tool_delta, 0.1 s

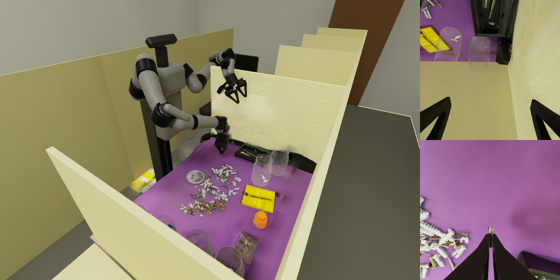R 66 713 919, 0 100 0, 26 0 97, 4. L 165 426 1013, 49 82 -29, 54 -3 84, 89. Camera 769, 0 56 83, 100 0 0

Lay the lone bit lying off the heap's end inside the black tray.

R497499496501499501496
